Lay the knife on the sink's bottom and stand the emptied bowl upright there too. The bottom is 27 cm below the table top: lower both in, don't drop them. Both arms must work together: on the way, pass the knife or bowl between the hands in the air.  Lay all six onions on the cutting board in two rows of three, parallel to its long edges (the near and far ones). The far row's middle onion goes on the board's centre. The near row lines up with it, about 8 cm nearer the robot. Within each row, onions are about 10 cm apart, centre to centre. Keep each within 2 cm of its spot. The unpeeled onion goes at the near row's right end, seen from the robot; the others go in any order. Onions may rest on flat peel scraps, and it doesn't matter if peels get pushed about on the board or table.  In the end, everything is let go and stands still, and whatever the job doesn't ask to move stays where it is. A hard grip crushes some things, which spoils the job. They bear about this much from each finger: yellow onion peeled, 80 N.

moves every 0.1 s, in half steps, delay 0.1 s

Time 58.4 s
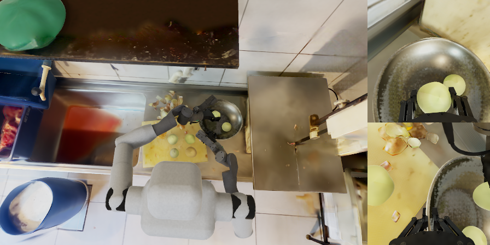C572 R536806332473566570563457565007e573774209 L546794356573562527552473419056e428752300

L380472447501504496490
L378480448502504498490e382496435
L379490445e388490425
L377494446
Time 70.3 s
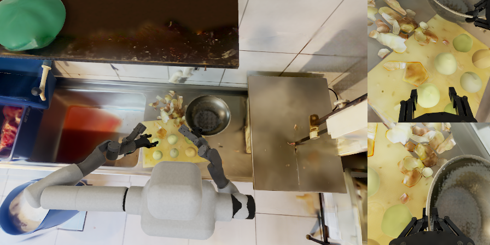C572 R513795335474570566558457569007e570780229 L461796323563566541572471437054e371711247

R404482508505466507494e456508528 L531444625483444495494
R416484508504470510494 L536434620480446491500
R442488508503478506494 L536434607484456490500
R463492506503486504494 L536438593487464492500
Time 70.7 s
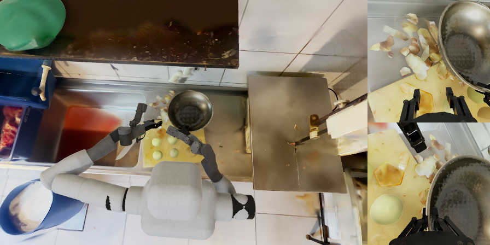C572 R493792336455567559542457580007e565781236 L467785348544573553590460481047e376725264

R483494505500494502494 L527468566491476493500e539548562
R492496501e510498512 L524492547497490496500e531542539
Re512498510 L511510518
L505504507
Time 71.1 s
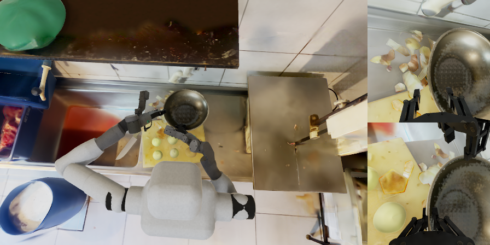C572 R491791336453566558540458581007e564781239 L471781358540574554590457492047e381731274

hold
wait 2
L508518511
L516536522502500498500
L522546525
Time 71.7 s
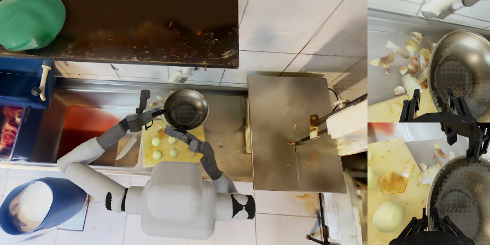C572 R491791336453566558540457581007e565781239 L472783360540573555590457492047e383733276

L520546525
L520536521
L515530518
L510518509500500498460
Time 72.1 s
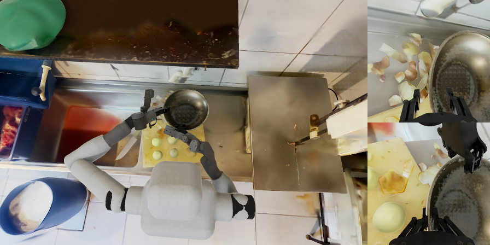C572 R491791336453566558540457581007e565781239 L476790365540573555590457492047e387738279

L503508504500498498460
L500504500500498498466
L500502500498500500485
L502500498500502500494
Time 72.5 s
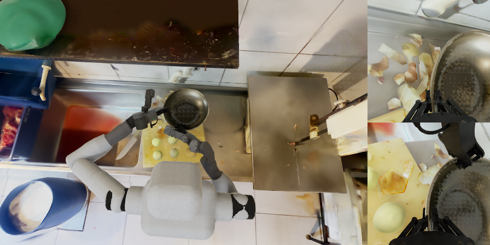C572 R491791336453566558540457581006e565781239 L476792366540573555589456493007e387739280

L504500497500502500495
L504500497500500498495
hold
hold
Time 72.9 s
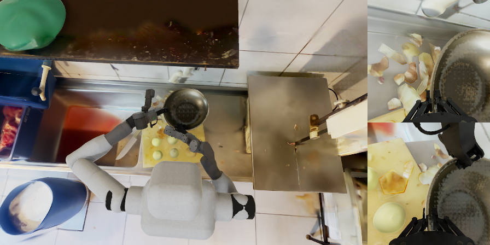C572 R491791336452566558540457581006e565781240 L476792366540573555589456493006e388739280

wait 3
R502502502500500500540
R502502502500500500540
R500502498500500500532
R497502496500498500512 L495498507
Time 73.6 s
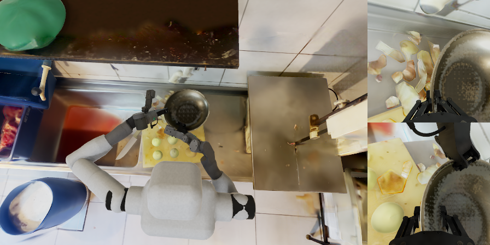C572 R491791337453566559540457581038e565781240 L477793365541573554589455492006e387739280

R497502496 L495498507
L497498505
L499496504
L498496502
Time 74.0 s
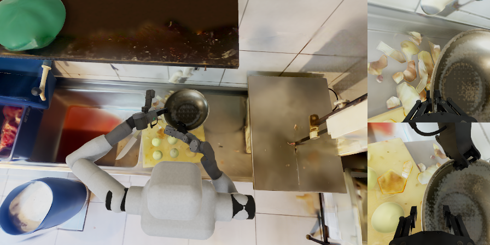C572 R491791337452566559540457581045e566781239 L477793365541573555589455492006e387739280

R513484484500500500511
R527464467500500500511
R543450464501504504522 L481500495500492500495
R549448467499506506516 L462500488500484500495
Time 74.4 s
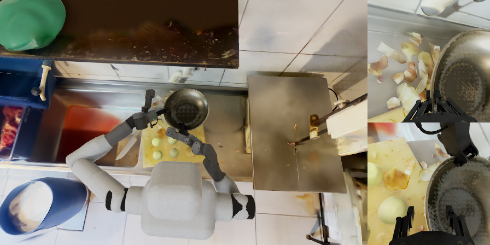C572 R494787332452566558540457581058e568781237 L476792366540573555589455493006e387738279

R558482508496514523511 L426500472498470502495
R561512551494524537500 L402500462498460502495
R590544542493542546500 L389500458498454500495
R606552515498554549500 L387502454498454500495
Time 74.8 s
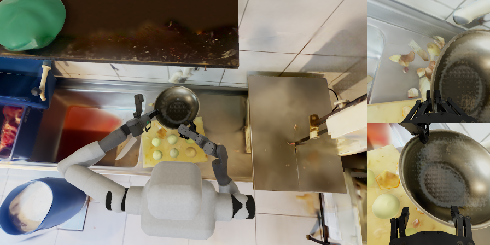C572 R505783335447556563557468576071e566779225 L460791361526573563588456515006e381734271

R617554462499560541500e444442323 L387504454498454502495
R618546428501560532500e460412322 L385504456498452502495
R594534419502546522500 L386506458498450500495
R577530428499538518500 L384508461498450500495
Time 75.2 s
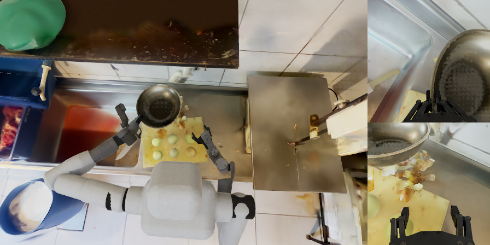C572 R529791328464539585589488543071e555768194 L434792352499573568575456549006e374725259

R551518455500526512500e504442437 L383512465498448502495
R534514470499518506500e533464464 L381514467498446502495e494484475
R510506486 L383520469498444500495
R501502494 L380522472498442500495
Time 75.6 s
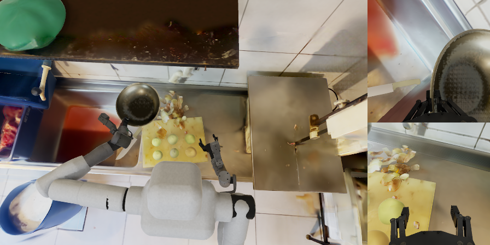C572 R536793321474537589595493531071e555758182 L410794346473574562550456574006e372721254

Re543500501 L380526475498440502495
Re553500501 L381528477498438502495
L391544478498442500495
L395556477500446500495
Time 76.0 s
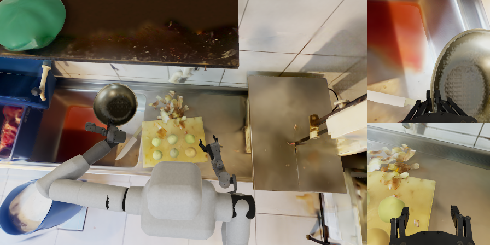C572 R536793321474537589595493531071e560757182 L389799342452574547519457588006e373722254

L413580474500456500495
Re539500506 L426596472498464500495
Re543500505 L453612471496478501495
R496502499 L469618475498488502495e526588487
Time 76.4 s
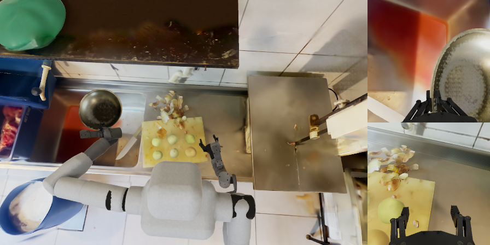C572 R537793321474537589595493530071e562757182 L373814338441574531492456590006e375731256

L489624471496494501495e534600476
L494630466496496499495
L497618472
Re523500502 L498604478
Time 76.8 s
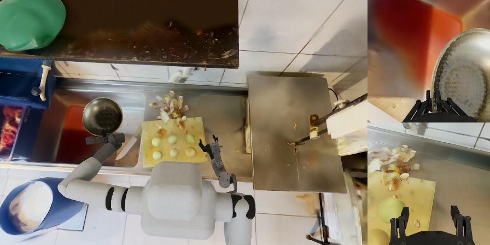C572 R536793321474537589595493531071e565757183 L371841334439574529489456589006e383749253

Re521500503 L497580484e545566478
L498564486e543558477
L497558484
L498558488
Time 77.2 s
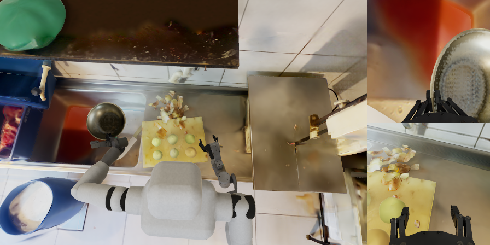C572 R536793321474537589595493531071e567757183 L371855332439574528489457590006e390760250

L497554494
L497554496
L498552498e541536501
L500554498e543536505
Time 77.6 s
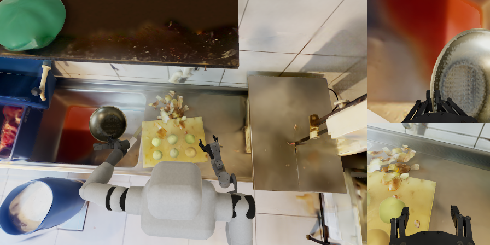C572 R536793321474537589595493531071e567757183 L371865332439574529490457590006e397766251

L499548496
L497538496
L498518500500500500537
L500506498500500500537
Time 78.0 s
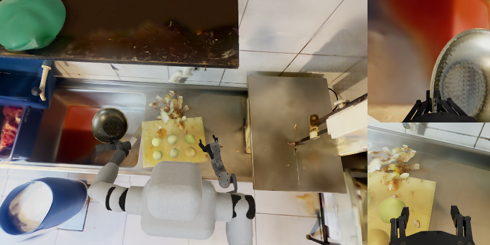C572 R536793321474537589595493530071e567757183 L371872331439574528489457589012e402771252

L500502498500500500529
L501504496498500500510
L501504496
L501504496
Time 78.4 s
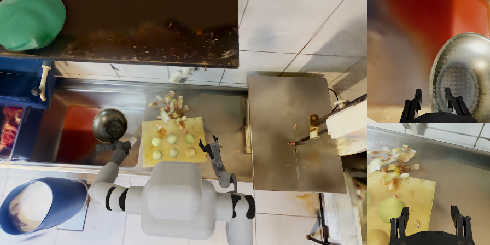C572 R536793321474537589595493530071e567757183 L370872332439574528489457589041e402771252

L501502496
L502502498
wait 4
L517480491
L534460484
L542418487502504500500
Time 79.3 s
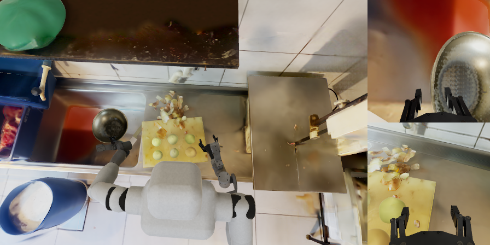C572 R536793321474537589595493530071e567757183 L374869330439574527488457590041e399768250

L541388491504506499500
L527366504506508499512e438444470
L520364509504508499512e445442475
L509360515506506499517
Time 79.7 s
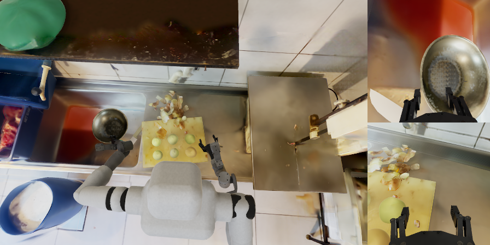C572 R536793321474537589595493530071e567757183 L379844328440574530492456590052e388758246

L503358518506508501510
L501358520506508501517
L504358522506510499512e457420495
L508374525505512495508e466424493
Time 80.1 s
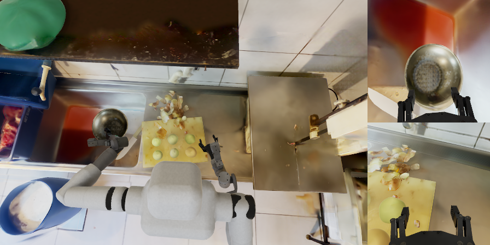C572 R536793321474537589595493530071e567757183 L380820331441573535495454589068e379744245

L512390524505514493500
L508420523503508495500
L501444520500504498500
L500474510
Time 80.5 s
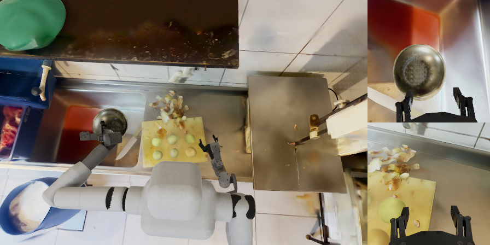C572 R536793321474537589595493530071e567757183 L382802335447575539499453588072e374732245

L500484510
L503496504
hold
hold
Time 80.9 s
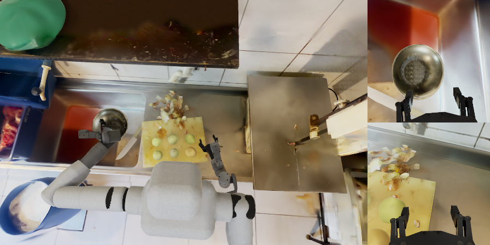C572 R536793321474537589595493530071e567757183 L381799336447575539499453588072e373731246

hold
hold
hold
hold
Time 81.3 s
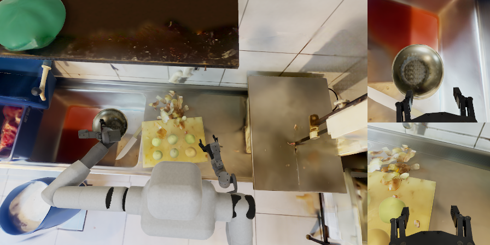C572 R536793321474537589595493530071e567757183 L381799336447575539499453588072e373731246

hold
hold
hold
hold
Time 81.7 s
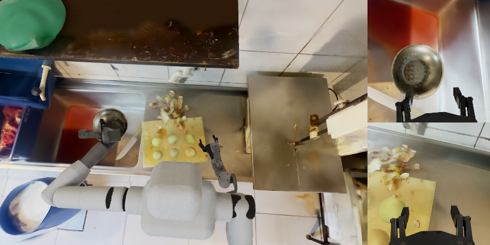C572 R536793321474537589595493530071e567757183 L382799336447575540499453588072e374731246

hold
hold
hold
hold
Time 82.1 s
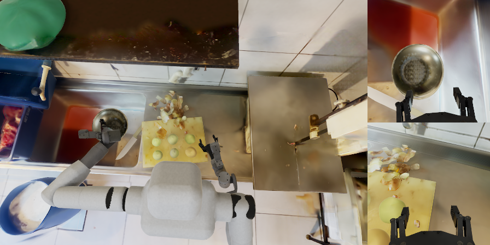C572 R536793321474537589595493530071e567757183 L382799336447575540499453588072e374731246

done
